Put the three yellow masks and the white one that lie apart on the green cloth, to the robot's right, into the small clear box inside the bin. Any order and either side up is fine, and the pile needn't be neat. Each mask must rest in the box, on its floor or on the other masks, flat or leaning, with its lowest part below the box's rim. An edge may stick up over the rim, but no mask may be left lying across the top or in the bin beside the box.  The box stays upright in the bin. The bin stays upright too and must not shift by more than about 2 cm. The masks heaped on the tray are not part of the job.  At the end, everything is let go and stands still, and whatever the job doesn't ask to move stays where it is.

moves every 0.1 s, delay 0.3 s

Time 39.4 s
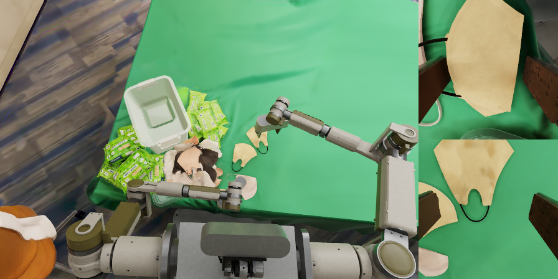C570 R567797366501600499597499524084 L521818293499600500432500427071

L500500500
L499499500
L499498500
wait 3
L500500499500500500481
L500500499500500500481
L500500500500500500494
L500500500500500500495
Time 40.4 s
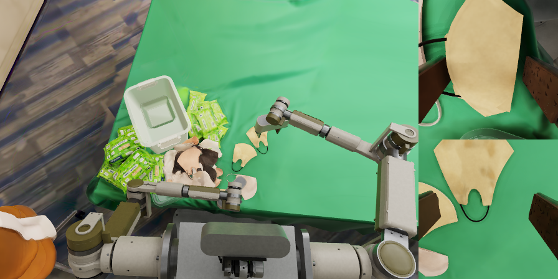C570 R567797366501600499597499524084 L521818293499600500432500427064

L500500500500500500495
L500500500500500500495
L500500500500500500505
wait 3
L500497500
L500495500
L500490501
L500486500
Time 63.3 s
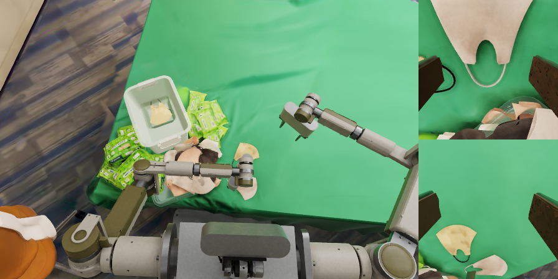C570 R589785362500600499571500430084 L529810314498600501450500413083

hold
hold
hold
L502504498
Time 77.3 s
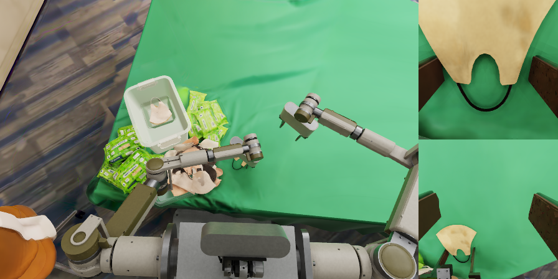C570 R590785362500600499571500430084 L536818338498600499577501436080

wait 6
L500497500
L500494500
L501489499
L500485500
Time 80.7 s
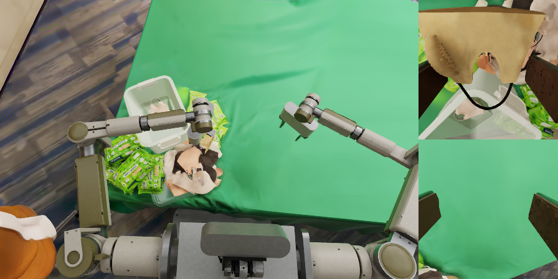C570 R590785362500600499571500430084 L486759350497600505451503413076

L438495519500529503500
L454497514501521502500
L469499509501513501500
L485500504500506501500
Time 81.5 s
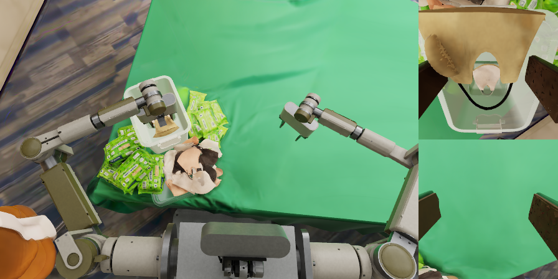C570 R590785362500600499571500430084 L449753362496600508408500462076

L496503509
L492505518
L487516532
L482527543
L485542534
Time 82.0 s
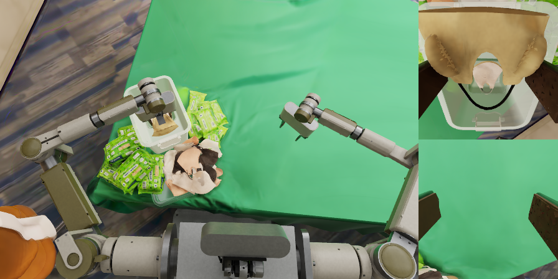C570 R590785362500600499571500430084 L447753365496600508408500461076

L490552522
L493558516
L494560513
L492554516
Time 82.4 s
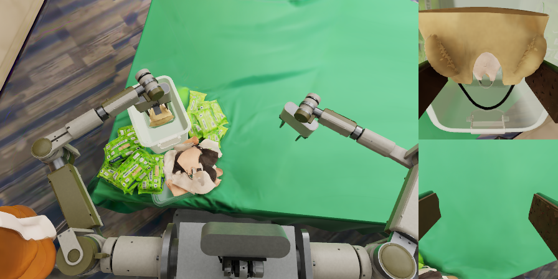C570 R590785362500600499571500430084 L440767381496600509408500461076

L490548520
L487534526
L484521532
L486517531
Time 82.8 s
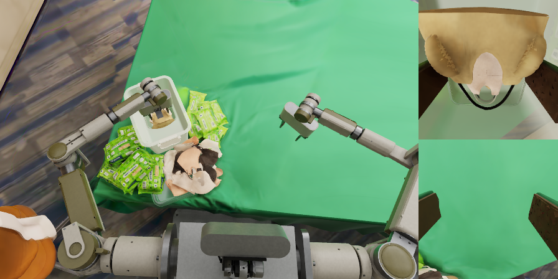C570 R590785362500600499571500430084 L437793390496600509408500461076

L488517529
L490514525
L492512521
L495509514
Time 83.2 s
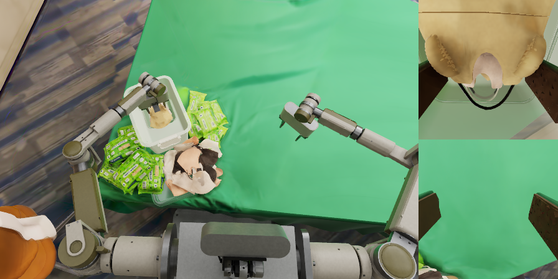C570 R590785362500600499571500430084 L430801404496600508408499461076

L497505509
L499502504500500499508
L500500501500500499508
hold
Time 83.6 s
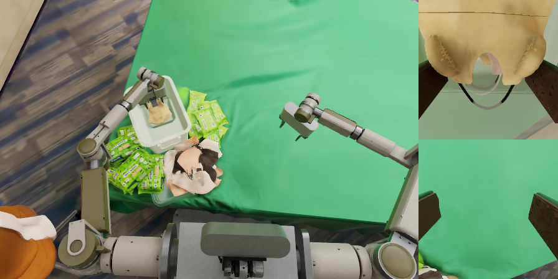C570 R590785362500600499571500430084 L427805410496600508408499461076

hold
hold
hold
L500490500
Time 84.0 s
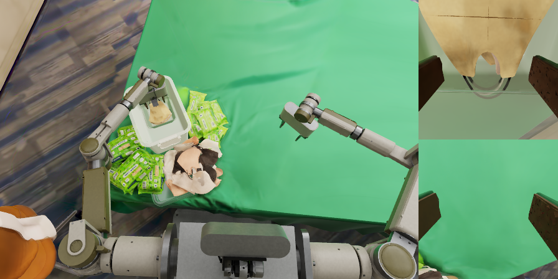C570 R590785362500600499571500430084 L428805411497600508408500461083

L501480500
L503460498
L501444496
L505442488
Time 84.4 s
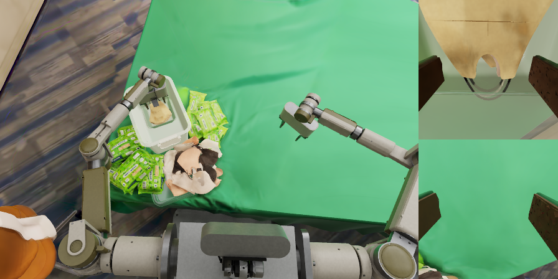C570 R590785362500600499571500430084 L429804410497600508407500462083

L508443481
L511445475
L511449472
L508463478
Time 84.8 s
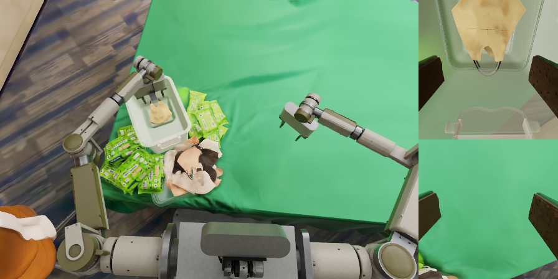C570 R590785362500600499571500430084 L431781405497600507408500462083

L504476487
L502489494
L500497500
hold
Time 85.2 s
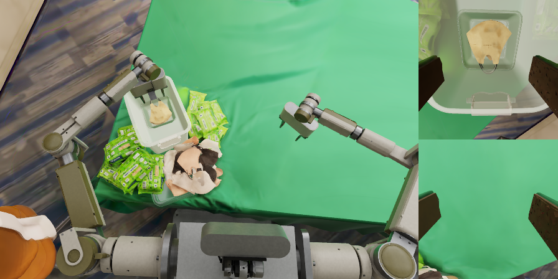C570 R590785362500600499571500430084 L435762395497600508407500462083

hold
hold
hold
hold
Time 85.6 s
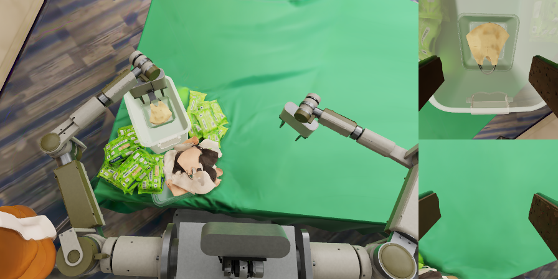C570 R590785362500600499571500430084 L435761394497600508407500462083

hold
hold
hold
hold
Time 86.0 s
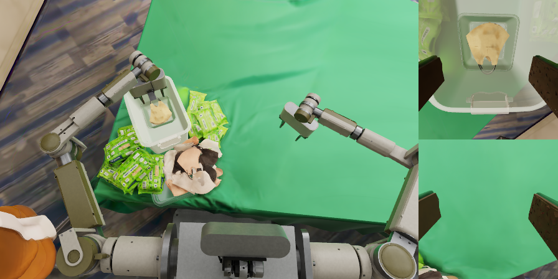C570 R590785362500600499571500430084 L435761394497600508407500462083

hold
hold
hold
hold
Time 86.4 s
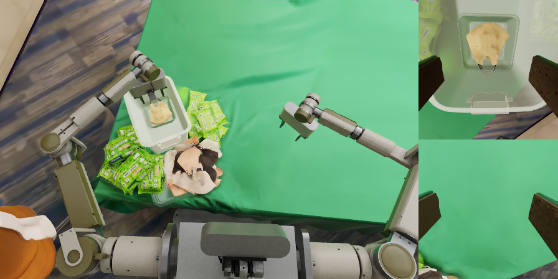C570 R590785362500600499571500430084 L435761394497600508407500462083

done
